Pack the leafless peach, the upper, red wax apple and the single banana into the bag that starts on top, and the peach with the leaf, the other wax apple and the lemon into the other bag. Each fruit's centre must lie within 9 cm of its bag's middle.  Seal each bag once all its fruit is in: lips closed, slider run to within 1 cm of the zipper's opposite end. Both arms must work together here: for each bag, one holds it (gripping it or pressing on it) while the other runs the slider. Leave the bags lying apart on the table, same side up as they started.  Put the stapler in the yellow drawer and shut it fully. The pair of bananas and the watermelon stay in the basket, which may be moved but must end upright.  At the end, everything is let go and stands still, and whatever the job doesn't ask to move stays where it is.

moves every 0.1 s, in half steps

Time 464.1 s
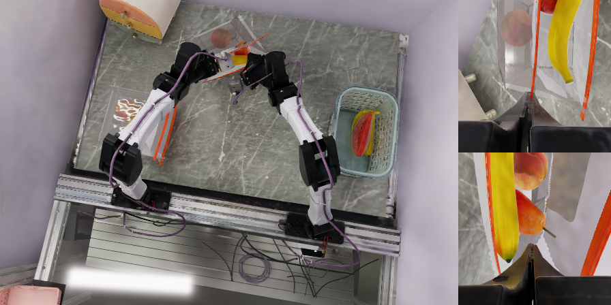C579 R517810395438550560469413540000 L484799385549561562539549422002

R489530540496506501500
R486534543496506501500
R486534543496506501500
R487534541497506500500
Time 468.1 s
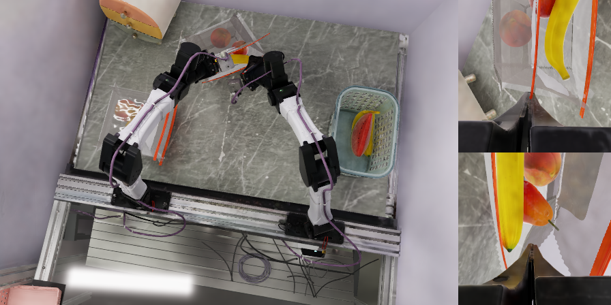C579 R518812392442557558468418548000 L484799385549561562539549422002

R503510459469508474500
R503520475466508471500
R503522495469508474500
R503546503470506476500
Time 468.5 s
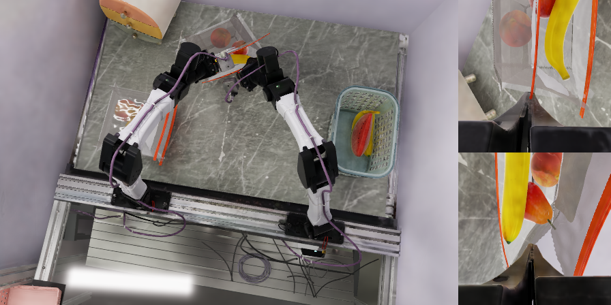C579 R517807389448567553462426556000 L484799385549561562539549422002

R504580505468506477500
R504588505469504478500
R498574510476504483500
R494556515484504487500
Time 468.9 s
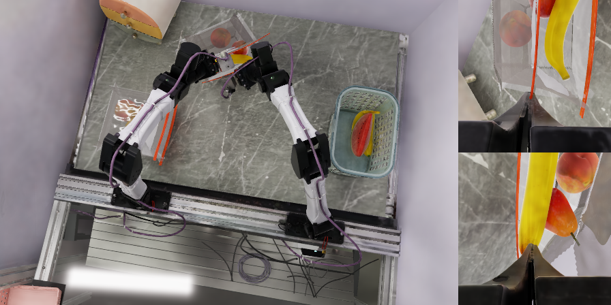C579 R517816391453576546458436564000 L484799385549561562539549422002

R491544520491502492500
R489544522495502494500
R487544526499502496500
R486546527500502497500
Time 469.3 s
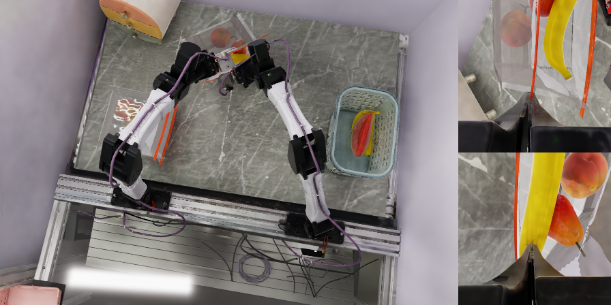C579 R515820393454577544458438566000 L484799385549561562539549422002

R483540532504504499500
R479530538508504504500
R477524542511504504500
R477520545512502506500
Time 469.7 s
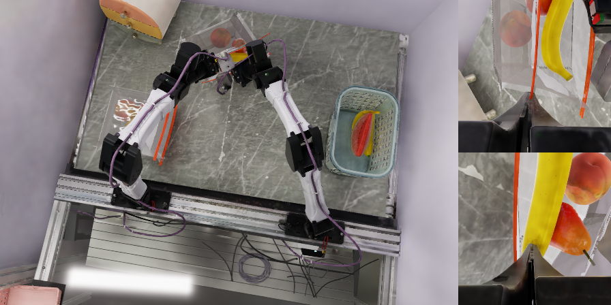C579 R514824396454576546460436565000 L484799385549561562539549422002

R481516536511502504500
R484512528508502501500
R488510520506502501500
R490510516
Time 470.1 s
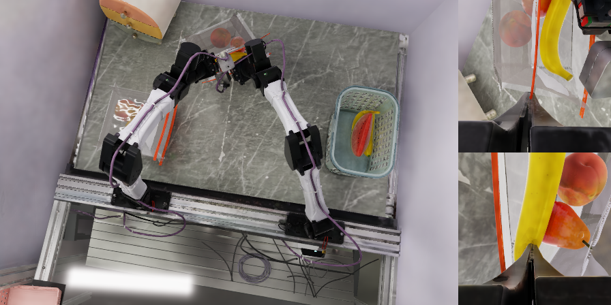C579 R513824398453574548461433564000 L484799385549561562539549422002

R497498503
R504486489
R512474477
R519462464
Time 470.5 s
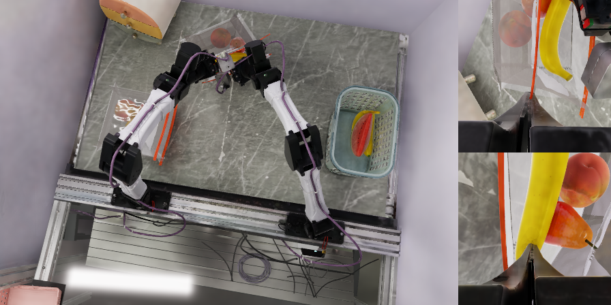C579 R513825397453574548461434564000 L484799385549561562538549421002

R526434459503500500500
R530420458505500503500
R532412461508500506500
R537412460508500509500
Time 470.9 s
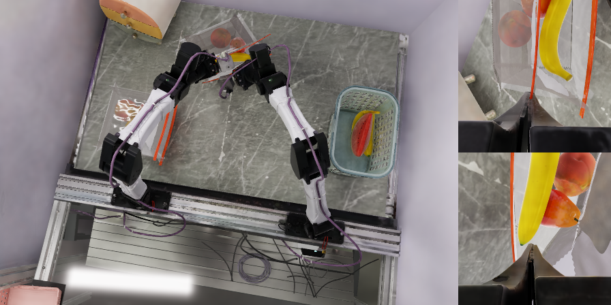C579 R515816390452573549462432563000 L485799385549561562538549421002

R538412464510502512500
R536412465510500515500
R532436479507502512500
R524456491505502509500
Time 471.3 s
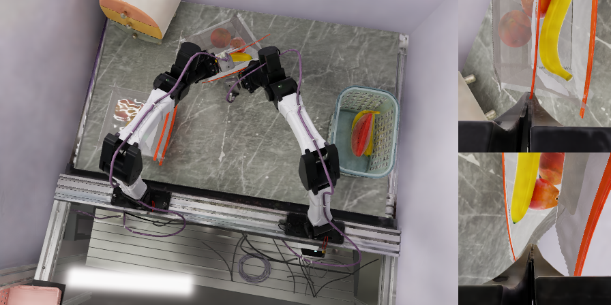C579 R519804386448568552465428560000 L484799385549561562538549421002

R514480499
R513498500
R512500498
R512500498
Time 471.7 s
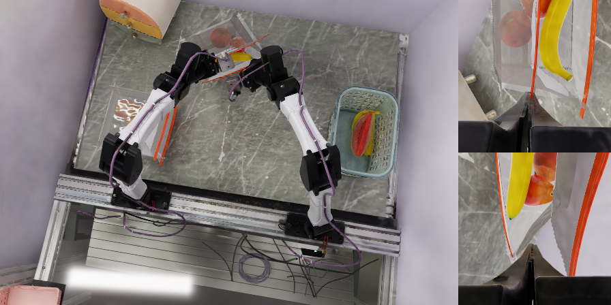C579 R519804386447567552466427560000 L484799385549561562538549421002

R510498497
R506494498
R506490501
R503486500
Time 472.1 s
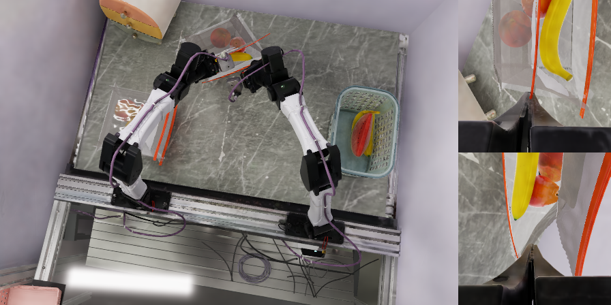C579 R520804385447568551467428561000 L484799385549561562538549422002

R501488502
R500494500
hold
hold
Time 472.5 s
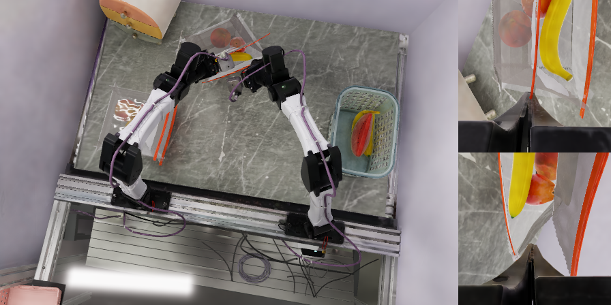C579 R520803385447567552467427560000 L484799385549561562539549422002

hold
R534506485505504503500
R570512469509508508500
R600514455510518518500 L504510492508500504499
R608496461513524525500 L507520484515500506499
